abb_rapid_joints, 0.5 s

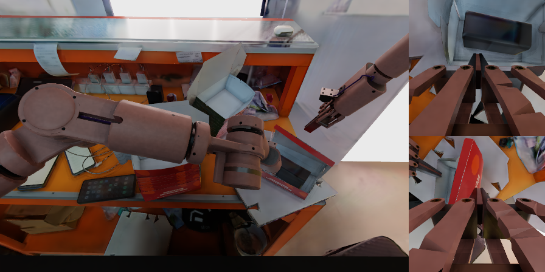R joints 23 37 -1 -95 105 80 -3, 452 -293 202, 24 22 -95, 88 -47 11, 0. L joints -22 123 17 -49 -96 51 -69, 391 -188 87, 35 -39 -86, -59 -80 12, 0. Torso joints 81. Base. Head 0 46. Camera 58 0 575, 69 0 -72, 0 -100 0
T_ROB_R: MoveAbsJ [23.4,37.1,-0.9,-95.3,105.4,80.4,-3.4], vmax, fine, tool0;
T_ROB_R: g_MoveTo 0.0;
T_ROB_L: MoveAbsJ [-21.8,123.0,17.0,-49.3,-96.2,51.5,-69.3], vmax, fine, tool0;
T_ROB_L: g_MoveTo 0.0;
Set_torso [81.2];
Set_base [0.0,0.0,0.0];
Set_head [0.0,45.8];

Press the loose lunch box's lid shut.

T_ROB_R: MoveAbsJ [21.7,33.0,-2.4,-100.1,104.6,76.3,1.8], vmax, fine, tool0;
Set_head [0.0,45.6];
